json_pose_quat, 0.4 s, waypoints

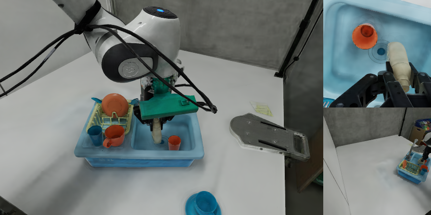R 599 -169 128, 6 5 -100, -61 79 1, 28. Camera 211 -355 566, 70 31 -64, 42 -91 2
{"arm": {"position": [0.599, -0.169, 0.128], "rotation": [0.037, -0.321, 0.946, 0.016], "gripper": 0.028}}

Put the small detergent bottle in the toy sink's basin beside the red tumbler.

{"arm": {"position": [0.612, -0.164, 0.103], "rotation": [0.055, -0.319, 0.946, 0.015], "gripper": 0.000}}
